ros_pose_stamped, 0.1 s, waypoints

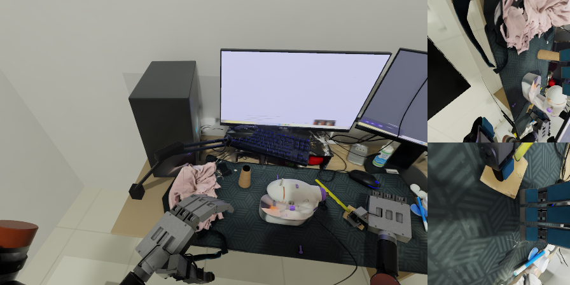R 518 -558 18, 12 -24 -96, -44 86 -27, 30, tips -102 -67 135, -97 -109 134, -71 -124 130, -46 -140 127. L 344 23 155, 0 -42 -91, 99 -10 5, 145, tips -105 36 147, -158 206 126, -127 222 126, -95 235 127. Base. Camera 128 1 743, 75 1 -66, 0 -100 -1
right_pose: {position: {x: 0.5182, y: -0.5580, z: 0.0183}, orientation: {x: -0.233, y: 0.963, z: -0.131, w: 0.030}}
right_gripper: {position: 0.0303}
right_thumb: {thumb_x: -0.1025, thumb_y: -0.0670, thumb_z: 0.1348}
right_index: {index_x: -0.0975, index_y: -0.1087, index_z: 0.1341}
right_middle: {middle_x: -0.0710, middle_y: -0.1239, middle_z: 0.1298}
right_ring: {ring_x: -0.0455, ring_y: -0.1404, ring_z: 0.1269}
left_pose: {position: {x: 0.3439, y: 0.0232, z: 0.1547}, orientation: {x: 0.729, y: 0.649, z: -0.143, w: 0.163}}
left_gripper: {position: 0.1448}
left_thumb: {thumb_x: -0.1045, thumb_y: 0.0359, thumb_z: 0.1470}
left_index: {index_x: -0.1576, index_y: 0.2056, index_z: 0.1262}
left_middle: {middle_x: -0.1269, middle_y: 0.2216, middle_z: 0.1262}
left_ring: {ring_x: -0.0947, ring_y: 0.2347, ring_z: 0.1267}
base: {forward: 0.0000, left: 0.0000, turn_left: 0.000}

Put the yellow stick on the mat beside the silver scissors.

right_pose: {position: {x: 0.5022, y: -0.5660, z: 0.0183}, orientation: {x: -0.234, y: 0.963, z: -0.132, w: 0.029}}
right_gripper: {position: 0.0340}
right_thumb: {thumb_x: -0.1032, thumb_y: -0.0671, thumb_z: 0.1347}
right_index: {index_x: -0.0971, index_y: -0.1081, index_z: 0.1338}
right_middle: {middle_x: -0.0707, middle_y: -0.1233, middle_z: 0.1295}
right_ring: {ring_x: -0.0452, ring_y: -0.1399, ring_z: 0.1266}
left_pose: {position: {x: 0.3448, y: 0.0237, z: 0.1539}, orientation: {x: 0.728, y: 0.650, z: -0.145, w: 0.163}}
left_gripper: {position: 0.1445}
left_thumb: {thumb_x: -0.1044, thumb_y: 0.0357, thumb_z: 0.1471}
left_index: {index_x: -0.1570, index_y: 0.2047, index_z: 0.1269}
left_ring: {ring_x: -0.0946, ring_y: 0.2345, ring_z: 0.1268}
